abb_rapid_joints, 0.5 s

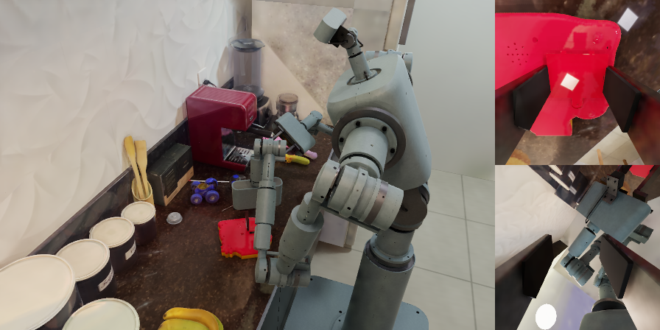R joints 114 -79 -90 -113 95 72 75, 302 -70 250, 24 97 0, -79 20 -58, 52. L joints -132 -99 158 -115 -12 128 -16, 302 90 47, 0 0 -100, -86 -51 0, 56. Camera -27 995 948, 31 -77 -56, -93 -37 0
T_ROB_R: MoveAbsJ [114.4,-79.4,-90.2,-113.5,94.7,72.4,74.5], vmax, fine, tool0;
T_ROB_R: g_MoveTo 51.7;
T_ROB_L: MoveAbsJ [-131.9,-98.7,157.5,-115.4,-11.9,127.8,-15.8], vmax, fine, tool0;
T_ROB_L: g_MoveTo 55.5;

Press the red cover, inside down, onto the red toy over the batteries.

T_ROB_R: MoveAbsJ [114.5,-79.4,-90.5,-113.0,94.5,72.4,74.2], vmax, fine, tool0;
T_ROB_R: g_MoveTo 50.1;
T_ROB_L: MoveAbsJ [-130.8,-98.9,156.2,-115.8,-10.9,128.0,-14.0], vmax, fine, tool0;
T_ROB_L: g_MoveTo 49.0;
